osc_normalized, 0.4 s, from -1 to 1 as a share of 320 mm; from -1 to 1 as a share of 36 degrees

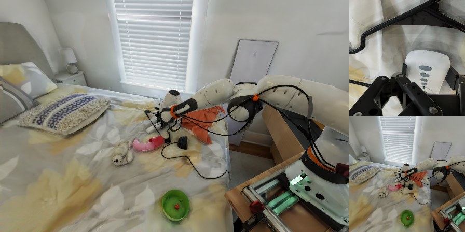R 759 380 -1, 34 18 -92, -93 -7 -35, 60. Camera -63 657 667, 75 -36 -56, -42 -91 3

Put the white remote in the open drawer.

[0.005, -0.114, 0.136, -0.306, -0.011, -0.002, 0.55]
